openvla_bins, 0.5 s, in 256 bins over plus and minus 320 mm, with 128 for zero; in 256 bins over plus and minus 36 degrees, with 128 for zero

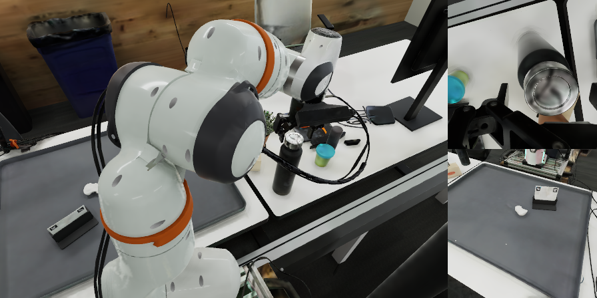R 223 -30 898, -1 70 72, -98 12 -14, 88. Camera 892, 0 -68 -73

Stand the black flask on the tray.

128 130 130 128 128 128 255
